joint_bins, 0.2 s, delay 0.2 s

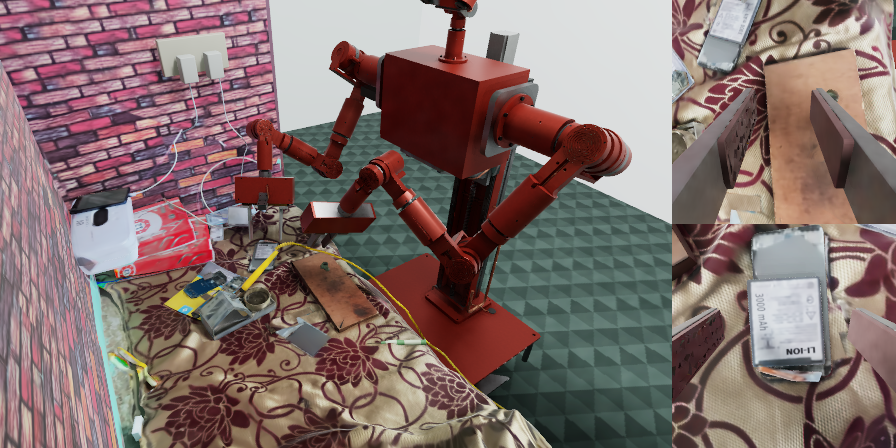R joints 125 -97 -75 -94 9 115 -59, 420 -235 62, 25 33 -91, 80 -60 0, 78. L joints -115 -109 150 -100 -19 95 32, 355 -52 119, 12 -53 -84, -95 18 -26, 33. Camera 819 717 793, -46 -68 -56, -83 56 0

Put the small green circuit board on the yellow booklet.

128 128 128 128 128 128 128 214 106 137 109 117 101 139 122 84
